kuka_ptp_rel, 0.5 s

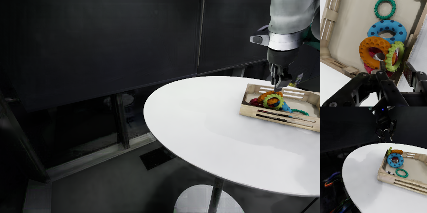R joints 1 1 2 -131 -36 128 -18, 530 -62 150, 7 -45 -89, -68 63 -37, 34. Camera 284 561 360, 77 -43 -47, -51 -86 -4

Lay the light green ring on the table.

PTP_REL {A1 0.00, A2 1.57, A3 -0.16, A4 1.38, A5 0.81, A6 -0.82, A7 -0.25}
